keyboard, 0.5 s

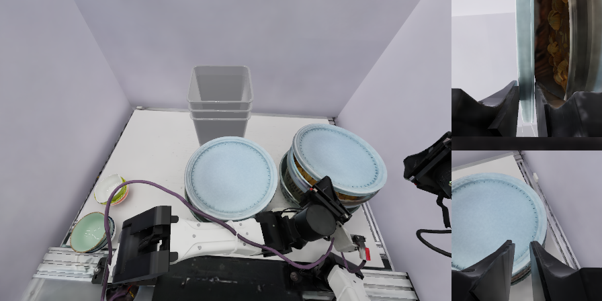R 399 309 197, 40 34 85, 90 1 -43, 16. L 282 455 214, 81 14 58, -10 99 -9, 15. Camera 711, 1 81 58, 100 -1 0

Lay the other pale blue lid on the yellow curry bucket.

R> x1 L> x15
